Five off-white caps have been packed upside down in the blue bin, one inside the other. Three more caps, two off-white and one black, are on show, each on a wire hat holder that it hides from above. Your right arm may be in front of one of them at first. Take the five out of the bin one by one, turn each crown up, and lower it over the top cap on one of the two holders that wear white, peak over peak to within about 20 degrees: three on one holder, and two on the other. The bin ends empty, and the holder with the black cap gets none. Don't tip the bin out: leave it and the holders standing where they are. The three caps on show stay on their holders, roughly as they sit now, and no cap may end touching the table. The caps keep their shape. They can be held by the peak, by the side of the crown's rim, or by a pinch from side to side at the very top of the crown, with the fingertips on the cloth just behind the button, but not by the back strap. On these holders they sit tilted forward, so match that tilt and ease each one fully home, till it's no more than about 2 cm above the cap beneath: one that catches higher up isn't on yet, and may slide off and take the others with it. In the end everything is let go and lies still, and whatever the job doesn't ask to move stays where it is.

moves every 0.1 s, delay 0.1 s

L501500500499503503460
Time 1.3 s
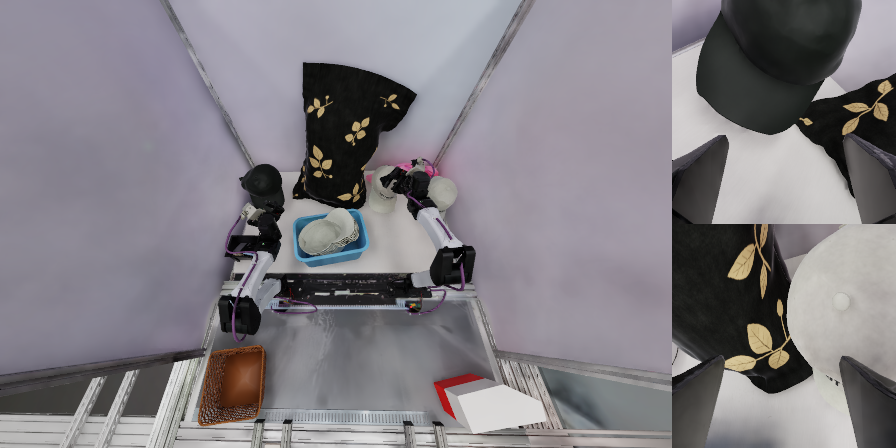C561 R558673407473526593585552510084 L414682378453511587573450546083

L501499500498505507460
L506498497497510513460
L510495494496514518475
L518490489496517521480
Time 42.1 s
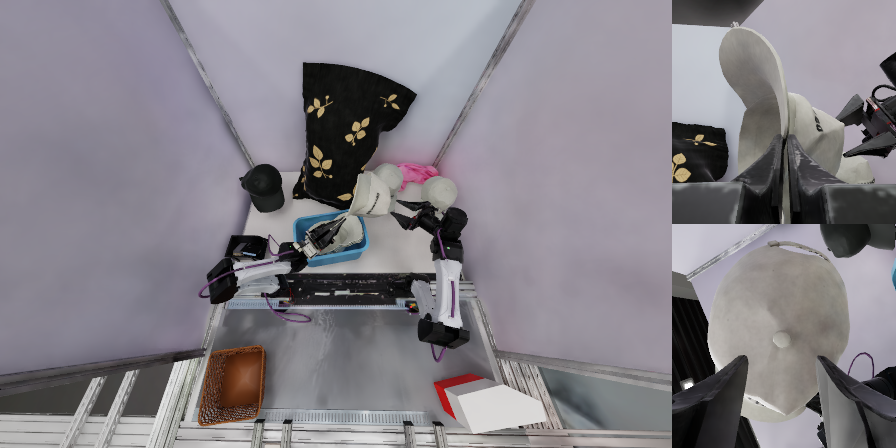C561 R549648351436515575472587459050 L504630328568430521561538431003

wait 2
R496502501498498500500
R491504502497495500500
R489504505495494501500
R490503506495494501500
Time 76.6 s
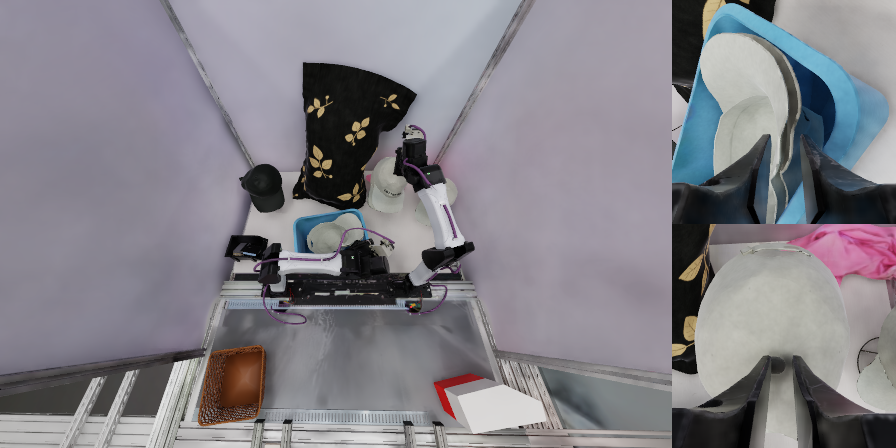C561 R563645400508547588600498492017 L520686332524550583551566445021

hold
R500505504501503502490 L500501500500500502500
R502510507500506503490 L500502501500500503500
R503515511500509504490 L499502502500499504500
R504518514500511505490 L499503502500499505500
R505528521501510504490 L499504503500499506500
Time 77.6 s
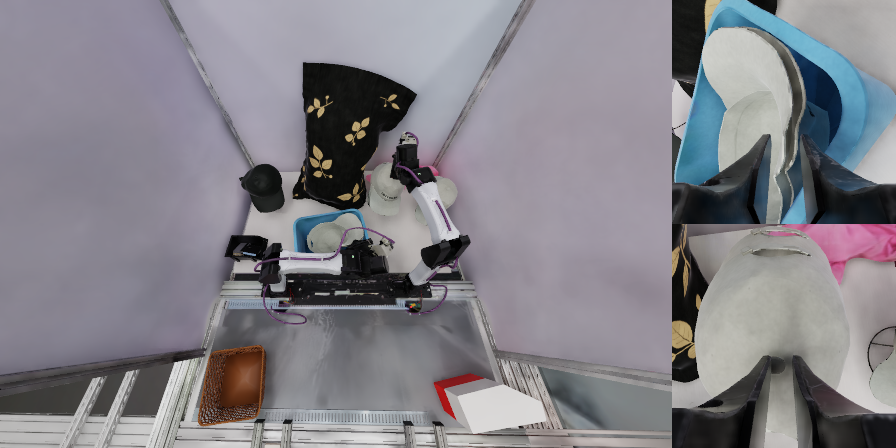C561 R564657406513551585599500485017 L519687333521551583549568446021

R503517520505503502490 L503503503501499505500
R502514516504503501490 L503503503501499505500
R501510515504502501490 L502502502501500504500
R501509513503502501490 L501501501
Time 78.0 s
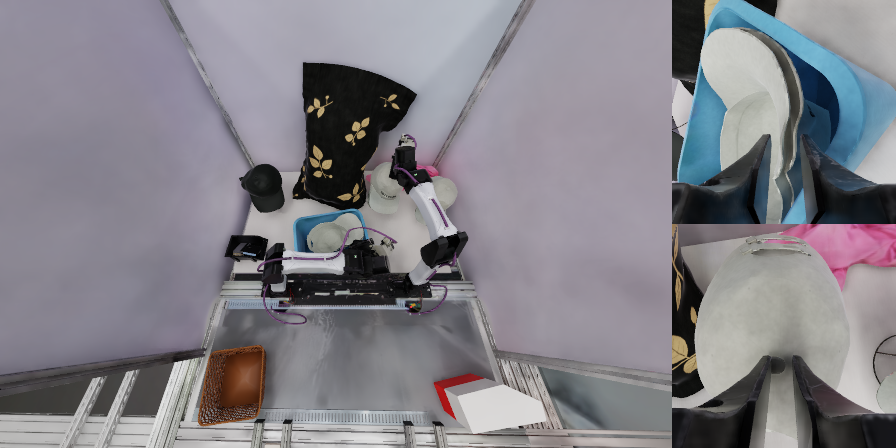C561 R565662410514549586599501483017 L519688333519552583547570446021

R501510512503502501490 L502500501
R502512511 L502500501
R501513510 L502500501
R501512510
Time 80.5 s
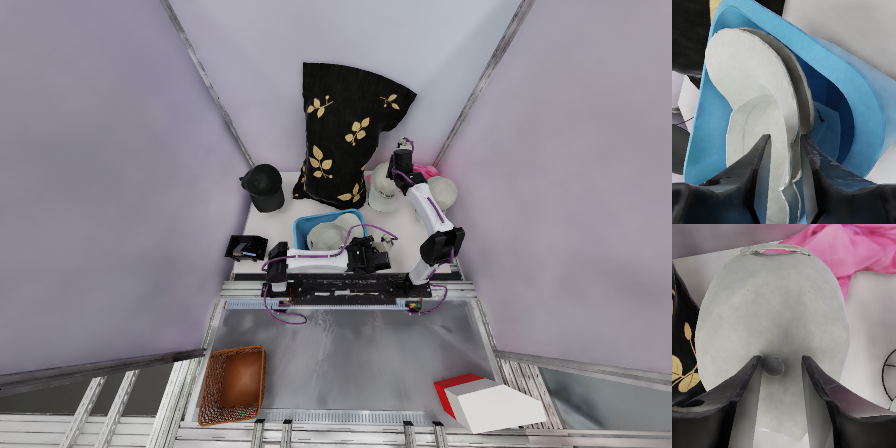C561 R566667415516546587598502481030 L519689337514552584546572448021

R501489495 L499505505
R501490496 L499505504499498501500
R501492496 L500505502499499501495
R501492497 L501506501499499501495
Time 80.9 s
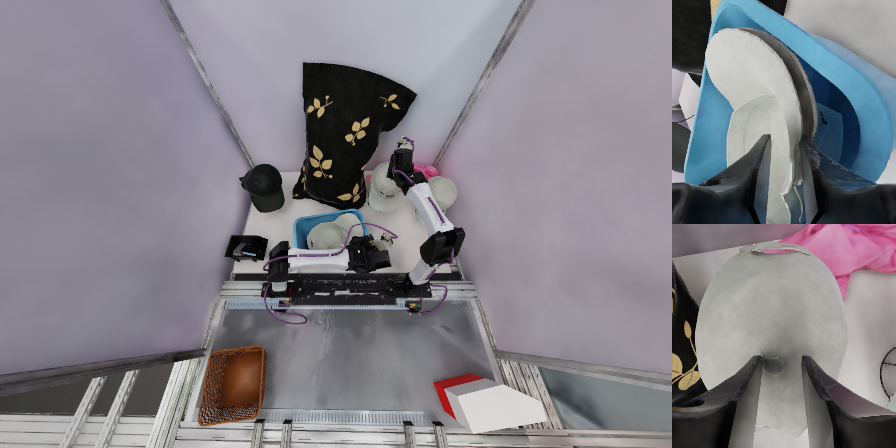C561 R566666414516547587598502481030 L518690339512552585547572449020

R500491497 L500504500499500501492
R500492498 L499501499500500500495
R500495498 L499500499500500499485
L499500499500500499488
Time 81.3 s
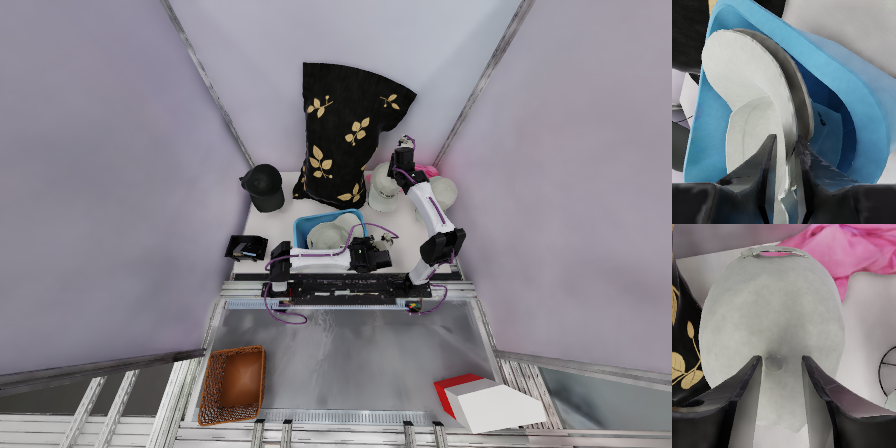C561 R566664414516546587598502481030 L519691339512552585546573449009

L499500499500500499495
L500502498
L500503498
L500503498
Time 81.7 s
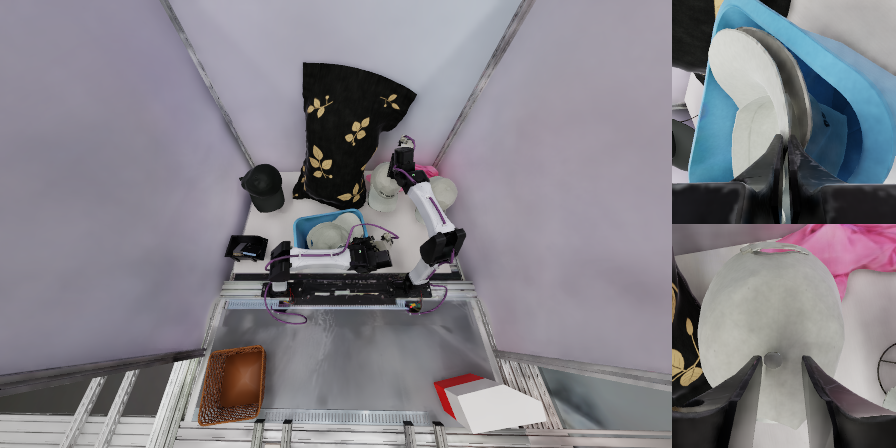C561 R566665413515547587598502482030 L518690339511551586545574450003

L500503498
L500503498
L500502498
L500502498
L500502498
L501502498
L501503498
L501503498
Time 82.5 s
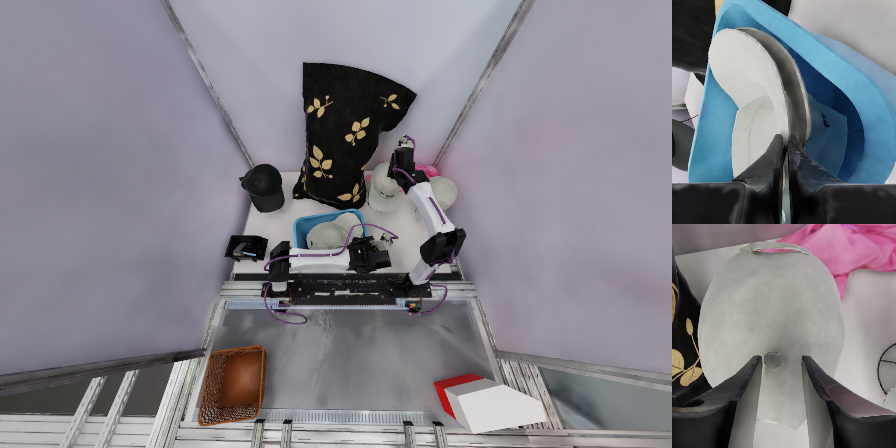C561 R566665413515547587598502482030 L518690339511550586546574450003

L501503498
L502502498
L502502498
L502502499
L501502499
L501502499
L501502499
L502502499
L501502499
L501502499
L501502499
L501502499
L501502499
L501502499
L501502499
L501501499
R499490493500500500520 L499490498
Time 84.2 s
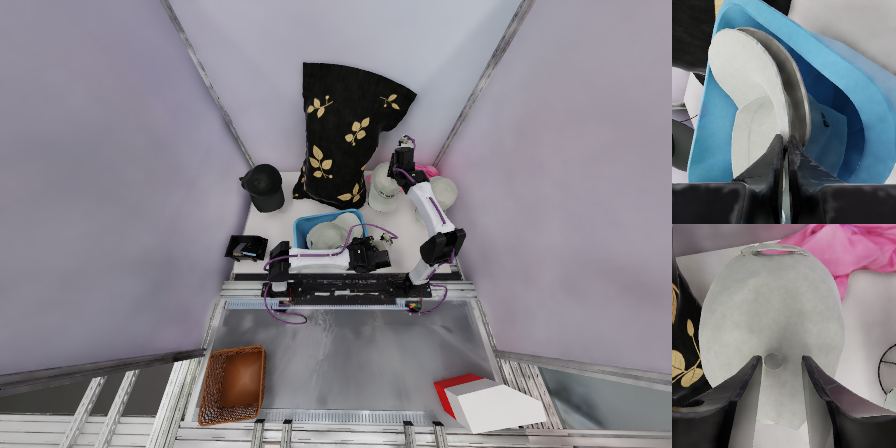C561 R566664413515547587598502482030 L518690339511551586546574450003

R498479487500500500520 L496479497500500500498
R498474481499500504515 L493465495
R499473475498501508500 L489452496
R499481473496501510500 L486445498504499502498
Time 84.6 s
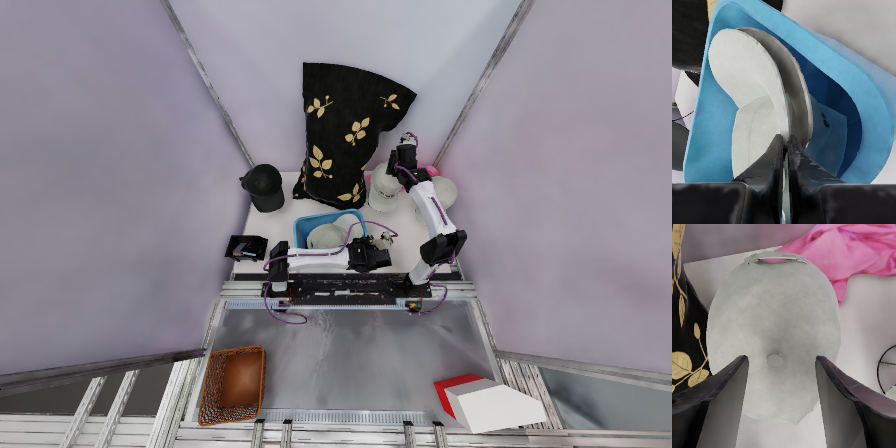C561 R566659412515546588598505481049 L518688338513555583548569446003

R498490471494501513500 L479439498509502501498
R498496472493500516500 L473436496513505500498
R498500474493500516500 L470439495514506500498
R499501472492501519500 L469434495517508496498
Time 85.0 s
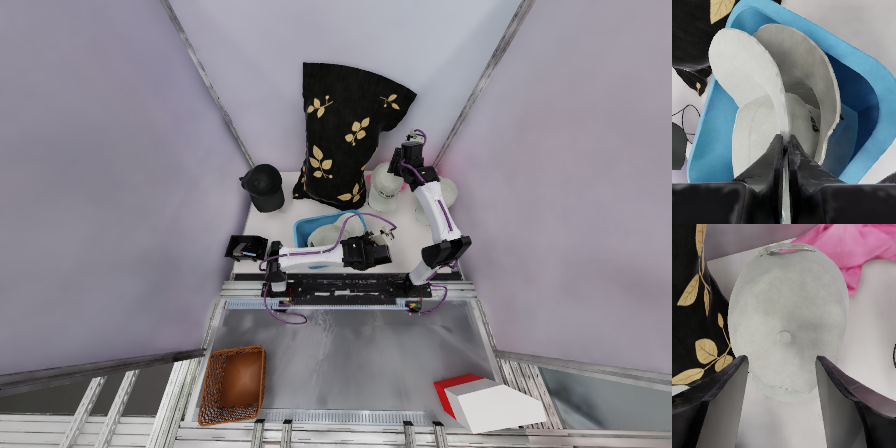C561 R565654406510549587597516480049 L517678334518557580554563443003

R497500470492501522500 L470434497519509494498
R495500475494500518500 L475449501519507498498
R495499472494500520500 L480448504520507496498
R494501470493500522500 L484448506521507494498
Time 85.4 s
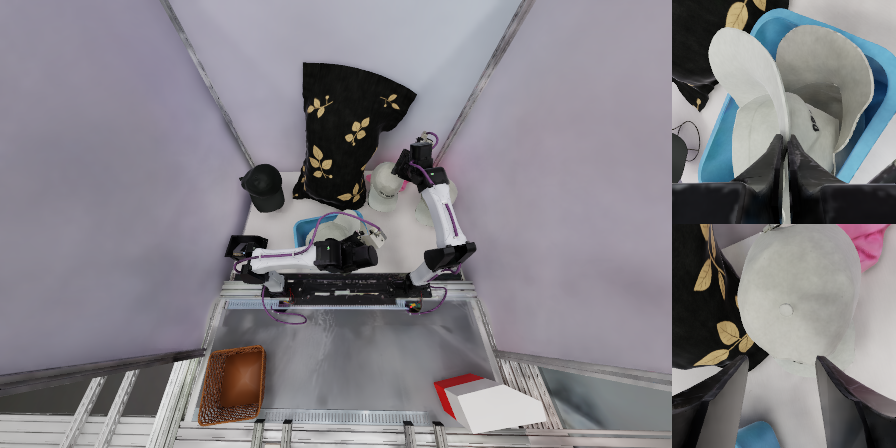C561 R565653400503553585592533477049 L512665330534551579557556440003

R495507466491500525500 L484448506523507493498
R495512463489500527500 L484442506523508489498
R492515463489499528500 L486440508523507486498
R490514463489499528500 L489443510522506485498
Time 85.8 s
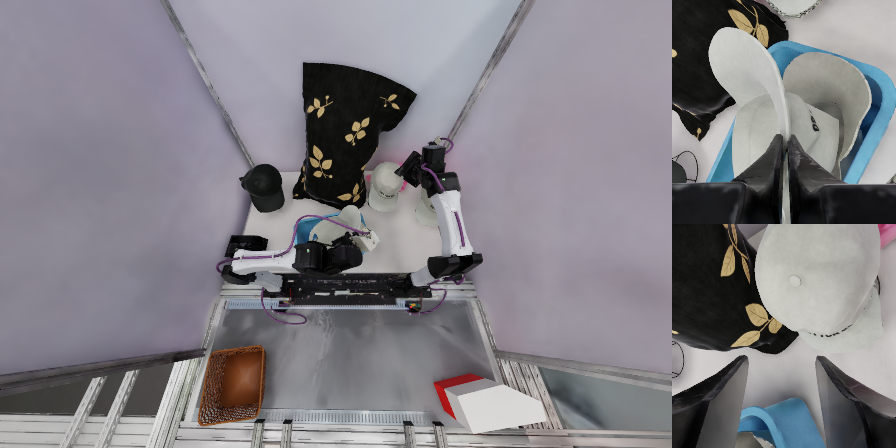C561 R565651392492555583581552473049 L510656328549538578558553437003

R489514464489499528500 L492448510522506486498
R489513464489499529500 L495452511521506486498
R489513464489498529500 L495456512520505485498
R488513465489498529500 L494456514519505483498
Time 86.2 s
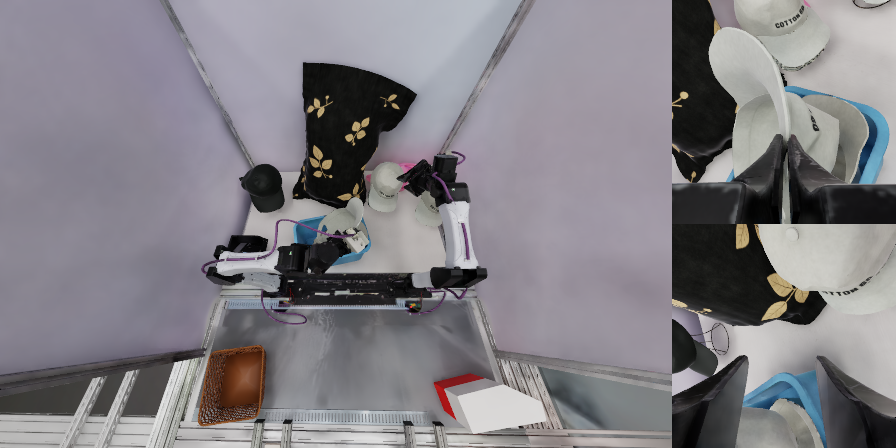C561 R564652383480556580564569468049 L511647327565520573559548435003

R487512466490498530500 L493458517519504482498
R487511466490498530500 L492459518518504481498
R487510468491498530500 L492461517518504481498
R487507470492498530500 L493463516518504480498
